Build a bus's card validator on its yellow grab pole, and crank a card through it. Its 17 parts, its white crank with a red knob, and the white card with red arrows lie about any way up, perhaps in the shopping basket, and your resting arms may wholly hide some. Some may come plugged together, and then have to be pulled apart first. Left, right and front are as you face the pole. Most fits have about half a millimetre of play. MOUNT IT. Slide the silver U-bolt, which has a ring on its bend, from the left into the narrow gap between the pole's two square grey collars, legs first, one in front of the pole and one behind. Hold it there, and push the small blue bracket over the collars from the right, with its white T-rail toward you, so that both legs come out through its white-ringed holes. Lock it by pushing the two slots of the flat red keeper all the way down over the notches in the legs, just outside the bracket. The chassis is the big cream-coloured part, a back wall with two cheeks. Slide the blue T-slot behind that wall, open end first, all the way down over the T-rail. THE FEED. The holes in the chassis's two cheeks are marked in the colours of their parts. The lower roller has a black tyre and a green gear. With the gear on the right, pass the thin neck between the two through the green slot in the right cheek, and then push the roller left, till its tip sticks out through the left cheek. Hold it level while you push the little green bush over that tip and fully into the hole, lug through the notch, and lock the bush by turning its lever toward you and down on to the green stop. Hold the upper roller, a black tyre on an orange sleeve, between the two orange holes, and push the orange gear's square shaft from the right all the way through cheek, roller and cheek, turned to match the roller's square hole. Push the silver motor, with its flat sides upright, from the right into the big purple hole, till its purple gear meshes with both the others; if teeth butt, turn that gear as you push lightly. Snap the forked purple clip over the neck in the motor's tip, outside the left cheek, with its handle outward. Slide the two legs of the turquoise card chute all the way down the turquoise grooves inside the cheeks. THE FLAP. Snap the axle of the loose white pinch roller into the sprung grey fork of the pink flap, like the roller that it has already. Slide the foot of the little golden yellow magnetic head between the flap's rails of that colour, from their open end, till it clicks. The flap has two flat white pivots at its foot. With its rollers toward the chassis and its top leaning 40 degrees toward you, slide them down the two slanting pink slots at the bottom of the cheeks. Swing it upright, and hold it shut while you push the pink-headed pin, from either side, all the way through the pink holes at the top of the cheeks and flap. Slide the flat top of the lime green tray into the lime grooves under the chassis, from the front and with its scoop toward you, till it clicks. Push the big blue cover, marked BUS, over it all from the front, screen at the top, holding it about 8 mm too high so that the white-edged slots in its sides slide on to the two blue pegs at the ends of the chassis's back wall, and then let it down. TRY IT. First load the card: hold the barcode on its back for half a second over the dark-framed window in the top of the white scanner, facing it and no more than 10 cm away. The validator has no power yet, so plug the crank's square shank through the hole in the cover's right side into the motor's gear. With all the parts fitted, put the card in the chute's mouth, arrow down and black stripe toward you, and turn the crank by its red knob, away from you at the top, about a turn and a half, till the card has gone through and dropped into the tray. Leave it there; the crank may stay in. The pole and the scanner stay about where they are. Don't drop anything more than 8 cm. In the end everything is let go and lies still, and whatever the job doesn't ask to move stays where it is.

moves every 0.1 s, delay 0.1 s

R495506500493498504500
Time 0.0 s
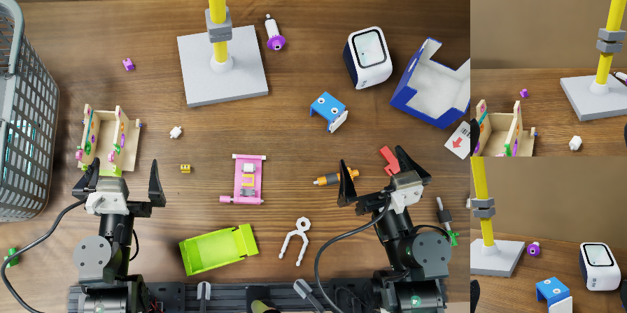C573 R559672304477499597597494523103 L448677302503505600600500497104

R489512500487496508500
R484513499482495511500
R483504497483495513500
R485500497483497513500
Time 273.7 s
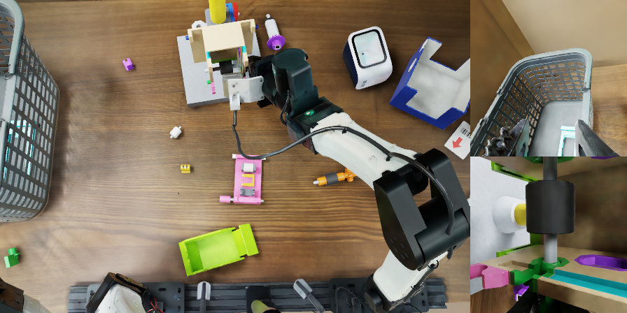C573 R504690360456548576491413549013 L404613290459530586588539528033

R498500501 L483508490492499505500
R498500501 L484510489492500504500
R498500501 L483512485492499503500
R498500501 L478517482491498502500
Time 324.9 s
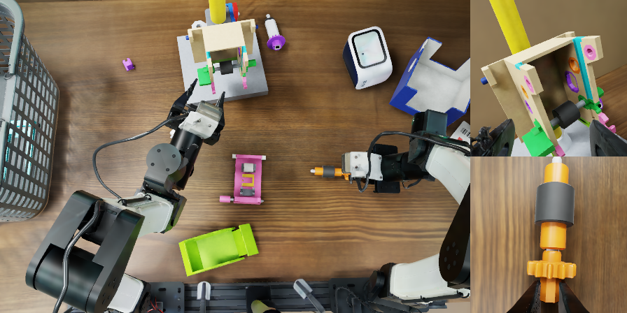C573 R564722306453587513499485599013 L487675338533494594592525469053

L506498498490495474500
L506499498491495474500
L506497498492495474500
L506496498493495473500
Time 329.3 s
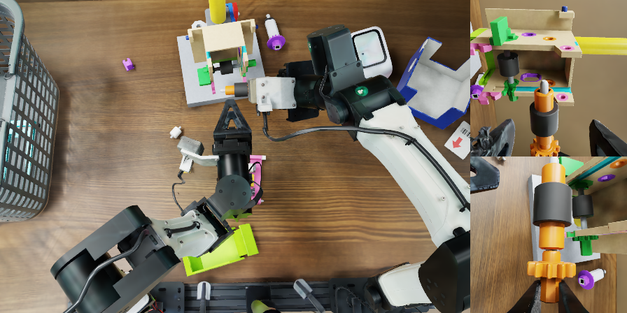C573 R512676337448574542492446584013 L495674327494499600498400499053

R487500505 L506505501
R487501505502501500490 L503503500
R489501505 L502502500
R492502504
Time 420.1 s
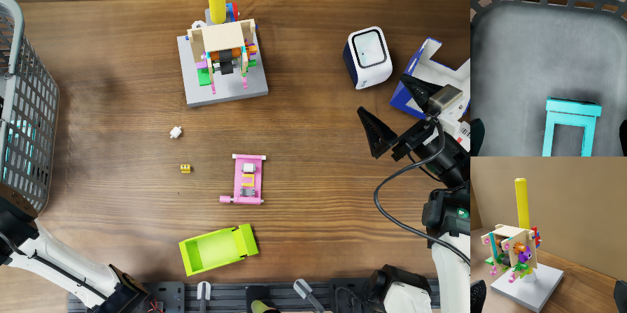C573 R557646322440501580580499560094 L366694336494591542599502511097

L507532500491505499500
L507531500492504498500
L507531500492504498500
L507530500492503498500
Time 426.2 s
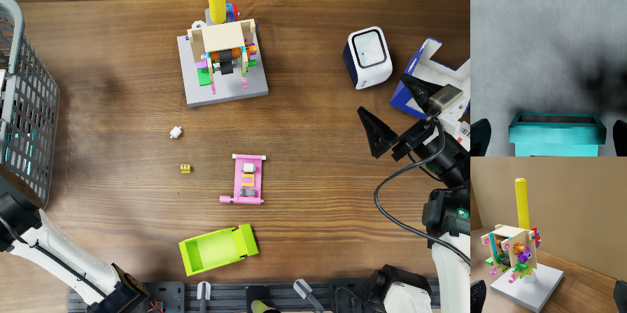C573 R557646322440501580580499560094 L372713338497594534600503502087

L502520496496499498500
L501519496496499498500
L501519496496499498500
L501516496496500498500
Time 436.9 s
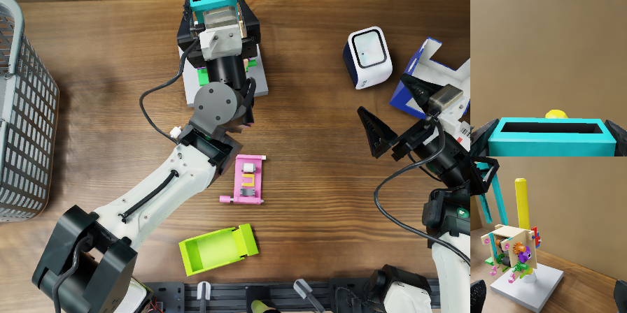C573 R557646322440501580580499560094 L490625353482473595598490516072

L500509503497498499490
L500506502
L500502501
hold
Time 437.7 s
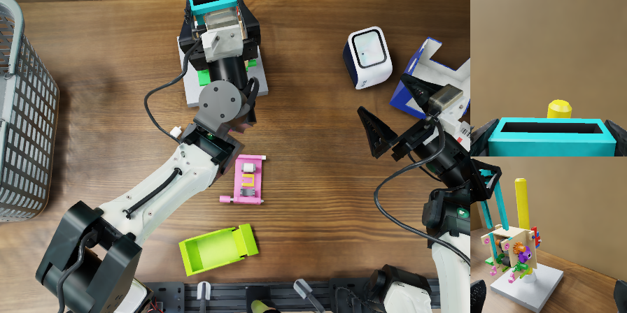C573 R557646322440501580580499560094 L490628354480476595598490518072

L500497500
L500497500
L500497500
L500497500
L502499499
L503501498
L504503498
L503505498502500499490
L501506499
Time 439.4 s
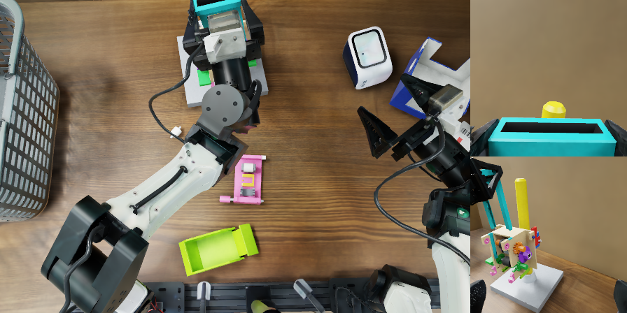C573 R557646322440501580580499560094 L491629353480473594598487517072

L499508499
L499505499
hold
hold
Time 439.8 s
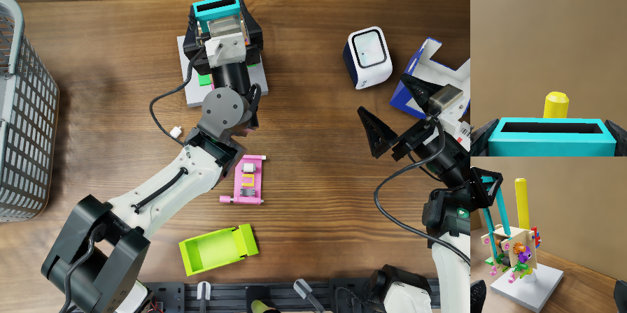C573 R557646322440501580580499560094 L491631353480475595598489517072

hold
L500498500
L500498500
L500498500
L500498500
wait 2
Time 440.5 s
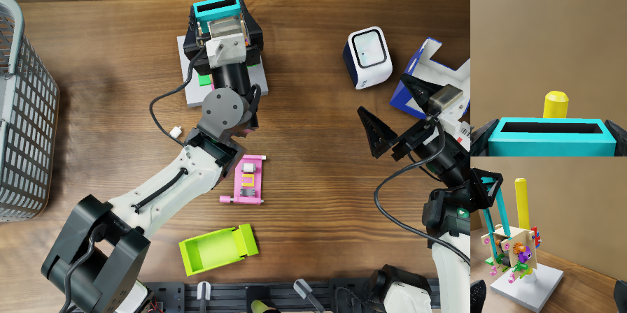C573 R557646322440501580580499560094 L491631353481475595598490517072

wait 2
L499500500
L498501501
L498502501
L498504501
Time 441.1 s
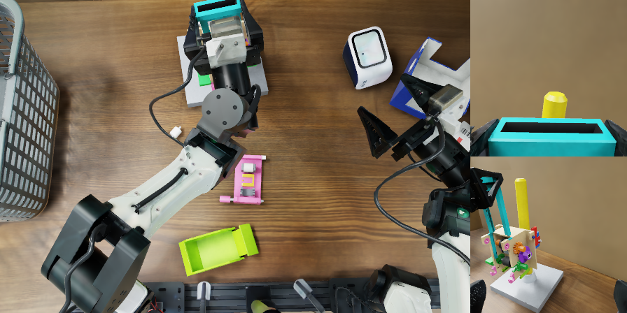C573 R557646322440501580580499560094 L492631353481474595598489516072

L497503501
L496503501500499499490
L495502501
L494503501
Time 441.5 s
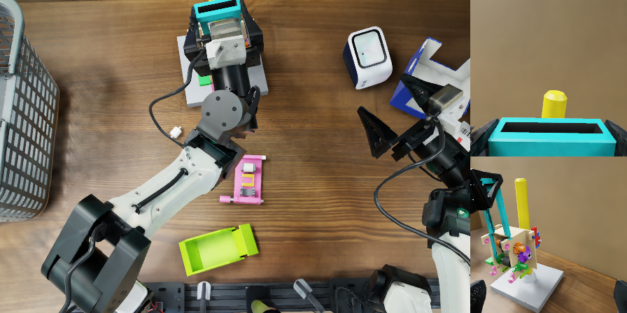C573 R557646322440501580580499560094 L492631353482474595598489516072

L494505502
L494505502
L495504502
L496505502
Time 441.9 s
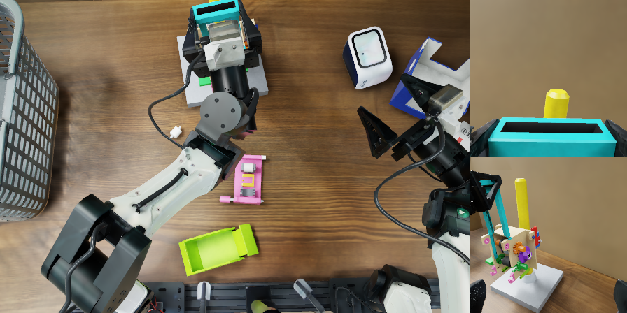C573 R557646322440501580580499560094 L491632353481474595598489516072

L497506502
L499508502
L500509502
L500511503
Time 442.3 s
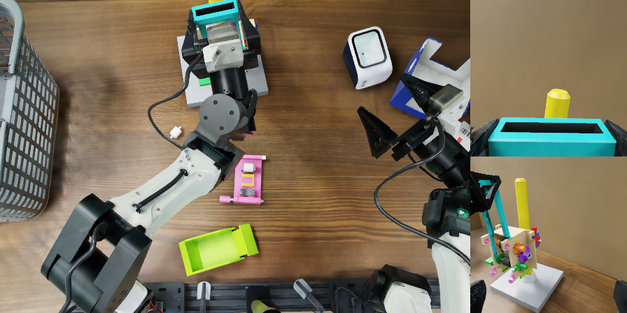C573 R557646322440501580580499560094 L491632352481473594598488516072

L501512504
L501511504
L500510504
L500509503
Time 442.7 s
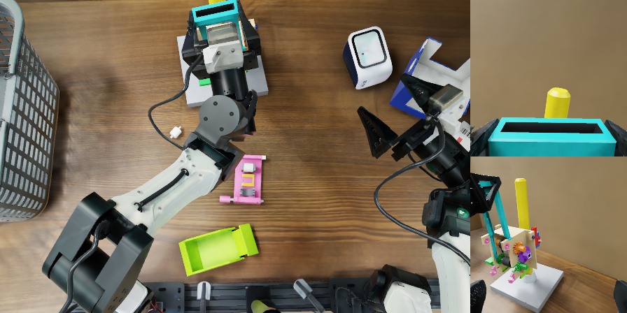C573 R557646322440501580580499560094 L491633352481473594598488516072

L500509503
L500508503
L500507503
L499505502
L499505502
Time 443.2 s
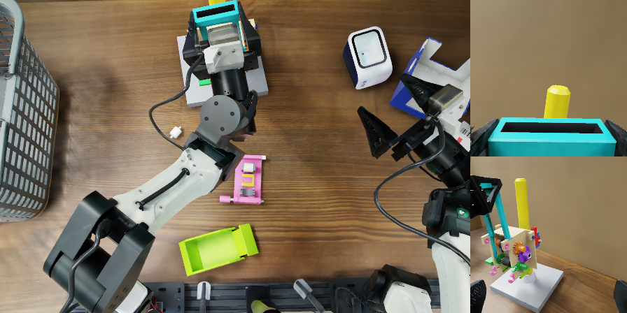C573 R557646322440501580580499560094 L491634352481473594598488516072

L500505502
L499503501
L499502501
L499502501
L500502501
L500502501
L500502501
L500502501
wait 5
L503501501499500502490
L505501502499500504490
L507502502499500506490
L509502502498500507490
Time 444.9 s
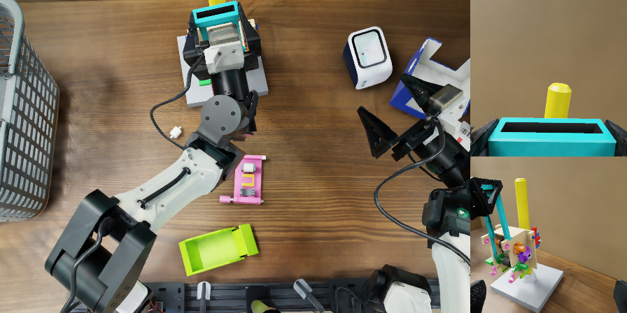C573 R557646322440501580580499560094 L491635353481473594598489517072

L511503502498500508490
L511504502498501509490
L510506502498501507490
L508507501499501506490
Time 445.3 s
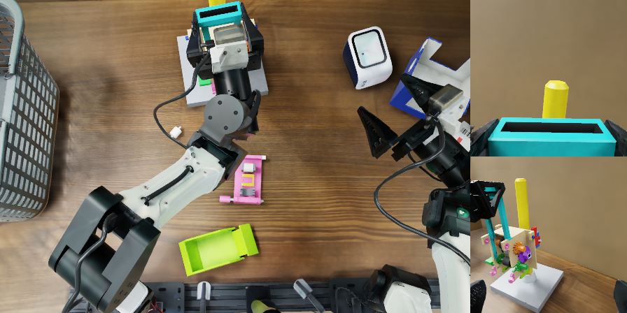C573 R557646322440501580580499560094 L492636354481474595598494517072

L507507499499501504490
L505505498500501503490
L504504497
L504507497
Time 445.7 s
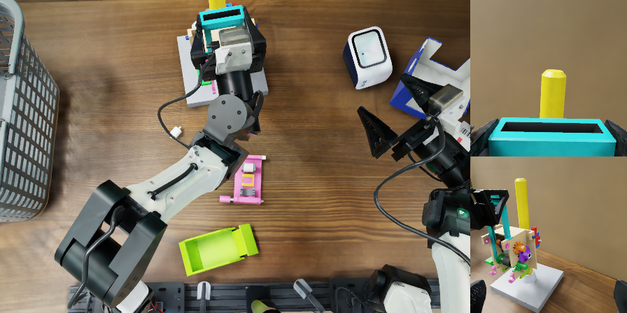C573 R557646322440501580580499560094 L493639354482475595598496518072

L504505497
L504506497
L504507497
L504508498
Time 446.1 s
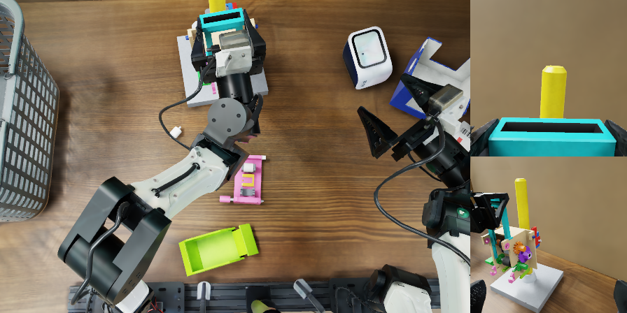C573 R557646322440501580580499560094 L493640354482474595598495518072

L504507498499501503490
L504507498499501503490
L504507499499501503490
L504507499498501503490
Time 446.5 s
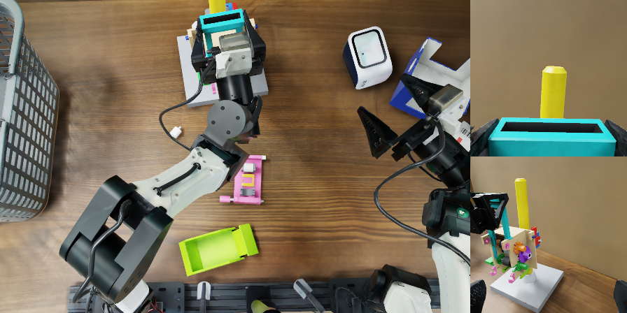C573 R557646322440501580580499560094 L493641354482473594598495518072

L504507499498501503490
L504506499498501502490
L503501498
L502501499
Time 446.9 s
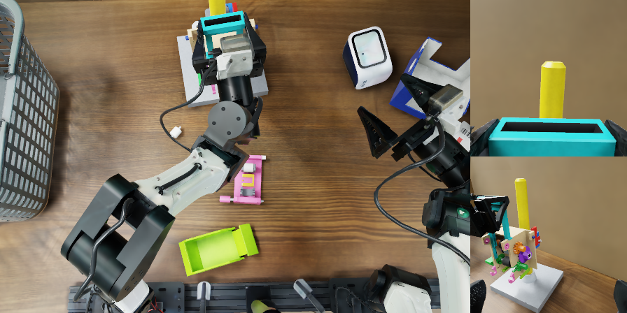C573 R557646322440501580580499560094 L493642354482474595598496518072

hold
L500502499500500501509
L500503499
L500505499498500500500
L499503499497500499500
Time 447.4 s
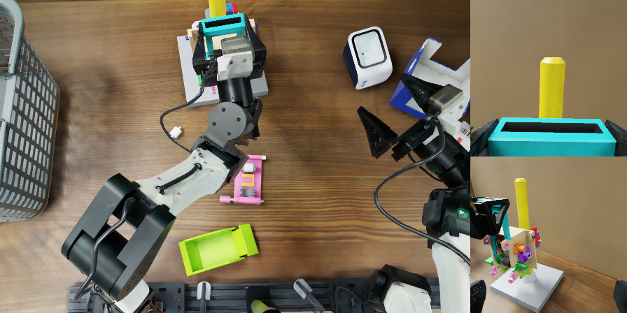C573 R557646322440501580580499560094 L494645354483476596599499517072

L498497499495499497500
L498499499492499496500
L498500498491499495500
L498498498492499494500
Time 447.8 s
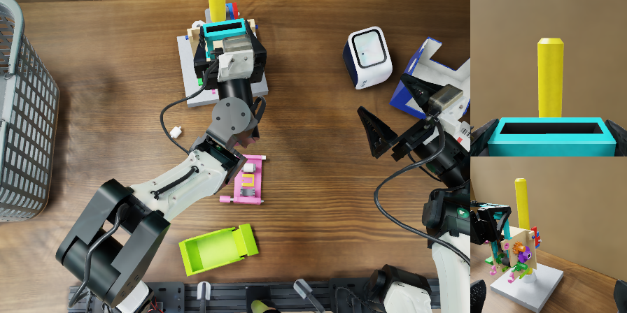C573 R557646322440501580580499560094 L494649354484487598599502517072

L498495498493499493500
L497487498495498491500
L497479498496498490500
L497474499498498489500
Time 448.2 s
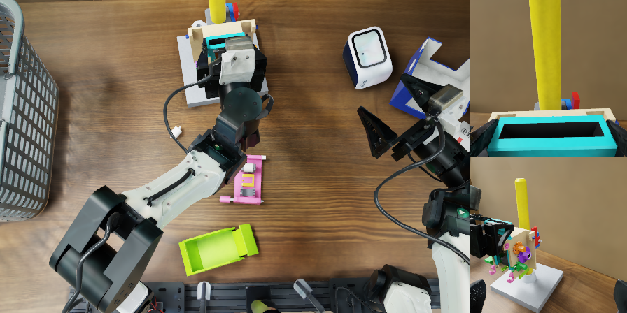C573 R557646322440501580580499560094 L494659355484505599599506516072

L497473499498498489500
L496474499498498489500
L497476500498498489500
L498478500497499490500
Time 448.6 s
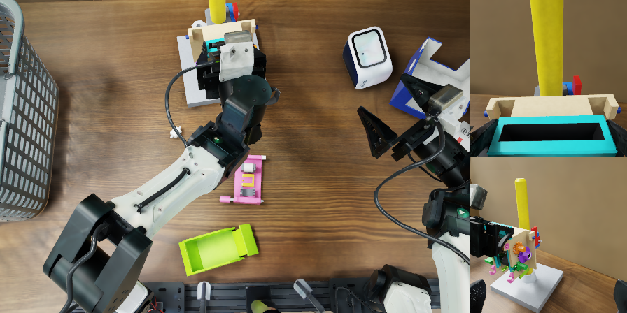C573 R557646322440501580580499560094 L494661355483517597598505517072

L499477499500499491500
L499479500500499491500
L498483500499500492500
L499482500500500493500
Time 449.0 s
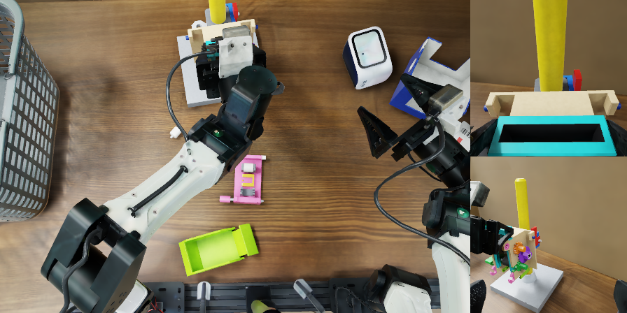C573 R557646322440501580580499560094 L494661355482524595598503518072

L499483500500500493500
L499485500499500494500
L499485500501500494500
L499485500502500495500
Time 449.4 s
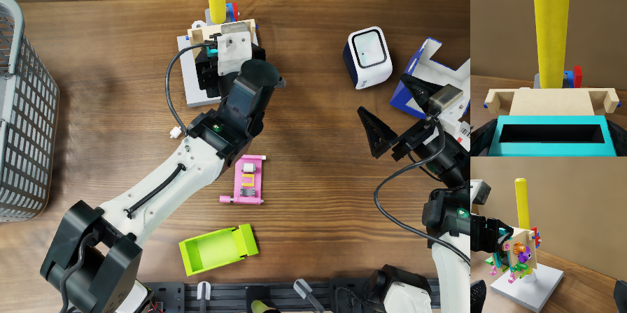C573 R557646322440501580580499560094 L494661355482528594598502518072

L499485500503500495500
L499485500503500495500
L499485500503500495500
L499485500502500495500
L499485500503500496500
L500485501503500496500
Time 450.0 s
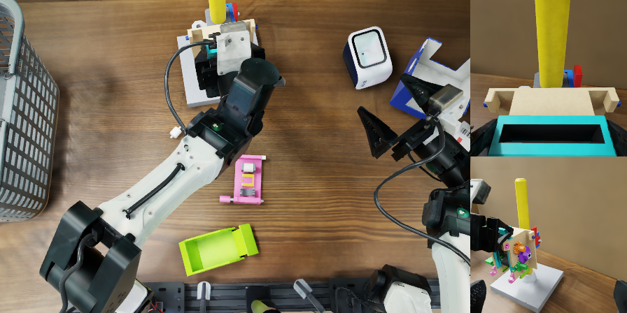C573 R557646322440501580580499560094 L494661355483529594598501518072

L500486500503500497500
L500487500503500497500
L499487500503500497500
L500487500503500498500
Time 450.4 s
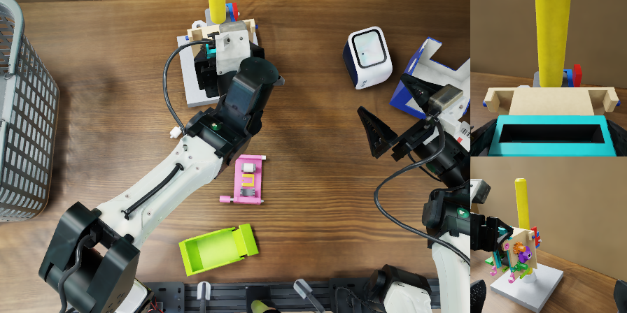C573 R557646322440501580580499560094 L494661355483530594598500517072

L500488500503499498500
L500488500503500499500
L500488500503500499500
L500489500503500499500
L501490500
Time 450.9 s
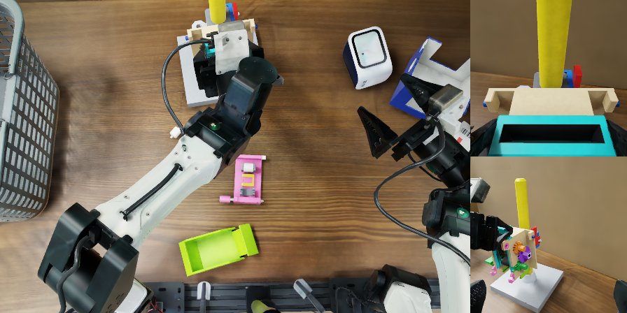C573 R557646322440501580580499560094 L494660355484530594598499517072

L500492501
L499492501
L499494501
L500497501
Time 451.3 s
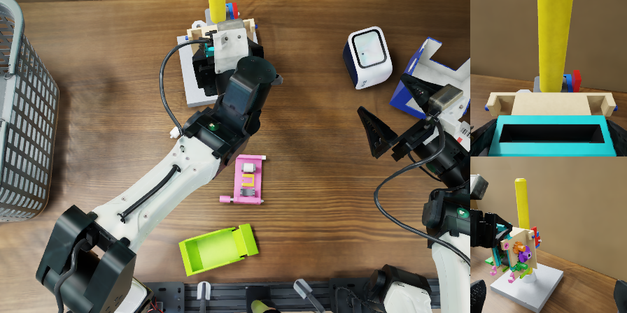C573 R557646322440501580580499560094 L494659355484528595599499517072

hold
hold
L500503501
L500504501
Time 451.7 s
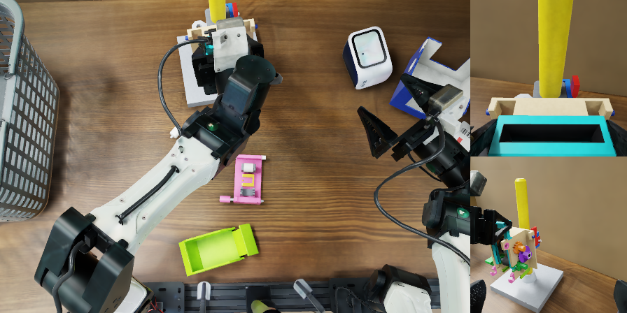C573 R557646322440501580580499560094 L493657355484527595598498517072

L500504501
L500504501
L500504501
L500504501
L500504501
L500507501498500499500
L500509502497501499500
L501511501496501498500
L502514501495501498500
L502516501495501498500
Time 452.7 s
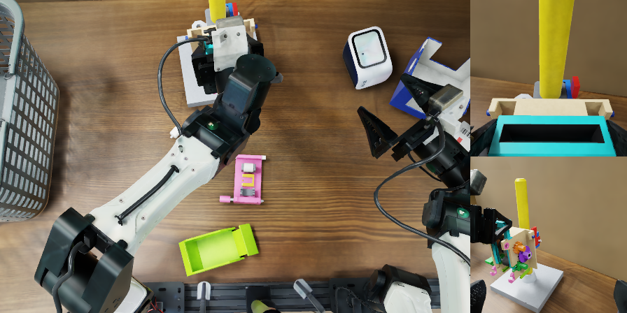C573 R557646322440501580580499560094 L493657355484528595598497517072

L502518501495502498500
L502519502495502499500
L502521502495502499500
L502521502495501499500
L502522502495501499500
L502522502495501499500
L502522502495501499500
L502522502495501499500
L502522502495501499500
L502522501495501499500
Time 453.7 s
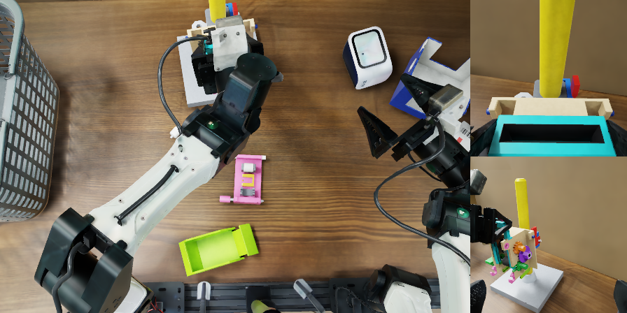C573 R557646322440501580580499560094 L493657355484529594598497518072

L502521501495501500500
L502521501495501500500
L502520501496502500500
L501520501496502500500
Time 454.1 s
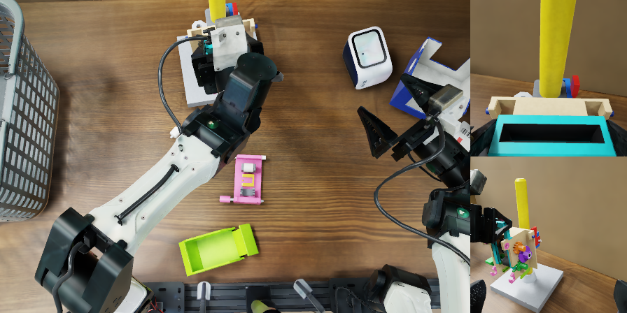C573 R557646322440501580580499560094 L493657355484529594598496518072

L501520501496502501500
L502521501495502501500
L501520501496502501500
L502520501496502501500
L502521501496502501500
L501520501495502501500
L500500500500500500500
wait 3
L502500499499500501500
L504500498499501503500
L504501498500500503500
L504503498501499504500
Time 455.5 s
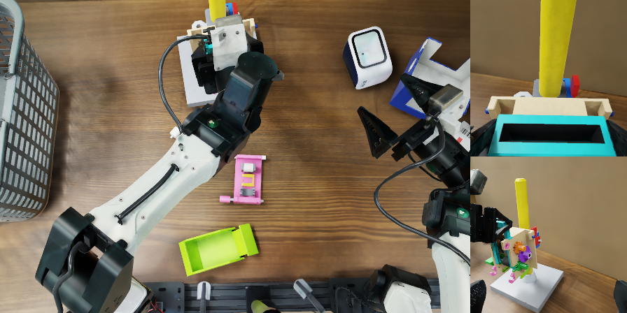C573 R557646322440501580580499560094 L493657355484529594598495518072

L503505499499500504500
L502507501498501504500
L501507501497502503500
L502507501497503502500
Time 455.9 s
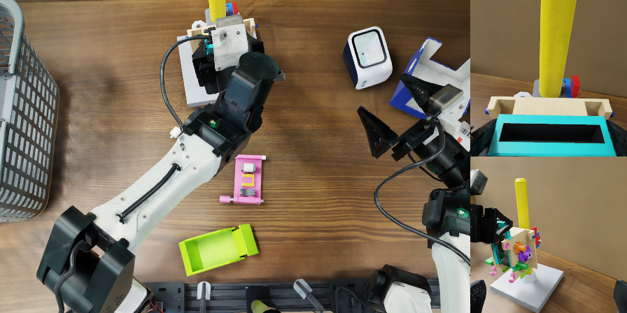C573 R557646322440501580580499560094 L494657355483529594598496519072

L502507500498502501500
L502508498499501501500
L502509498
L502510499
L502510499
L502510498
L502510498
L502510498
L502510498
